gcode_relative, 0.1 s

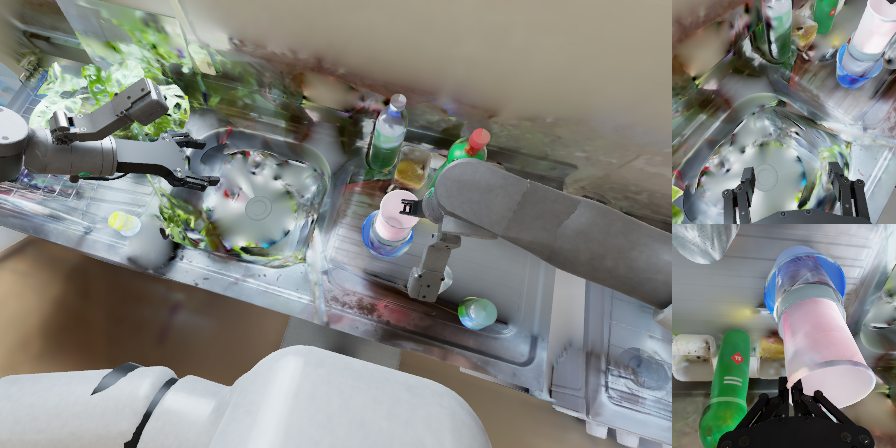R 385 -53 352, 29 7 -95, -14 99 3, 3. L 345 330 424, 47 -54 -70, -75 -66 0, 71. Camera 141 38 923, 30 8 -95, 27 -96 0

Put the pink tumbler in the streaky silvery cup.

T1 G91 G1 X0.6 Y0.3 Z-5.3 A0.0 B0.0 C0.0 S0.0
T2 G91 G1 X0.0 Y0.0 Z0.0 A0.0 B0.0 C0.0 S72.4
